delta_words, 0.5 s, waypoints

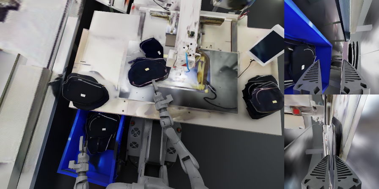R 77 1213 412, -25 20 95, 5 98 -19, 15. L -471 1326 -31, -16 38 91, -6 -93 37, 83. Camera 1719, -1 97 25, 100 1 0

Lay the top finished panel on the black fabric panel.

R up 15 near 10 tipaway 7 tipleft 2 close 15 L down 1 away 1 tipaway 0 open 2
